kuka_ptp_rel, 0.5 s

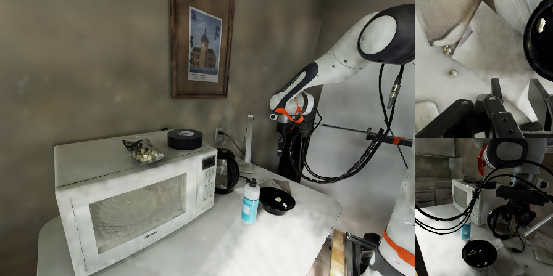R joints -9 9 -33 -122 6 130 -60, 419 -375 241, -1 -1 -100, -24 97 -1, 32. Camera 190 538 573, 59 -75 -30, -77 -64 5

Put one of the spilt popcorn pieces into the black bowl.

PTP_REL {A1 -2.27, A2 10.11, A3 1.88, A4 5.54, A5 7.08, A6 2.96, A7 0.19}
GRIP(31.9)
